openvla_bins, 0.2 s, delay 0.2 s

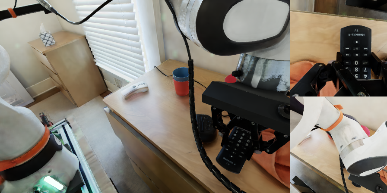R 207 116 360, 4 86 51, -71 -34 62, 50. Camera 441, -18 -77 -61

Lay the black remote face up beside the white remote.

114 116 139 127 130 131 30
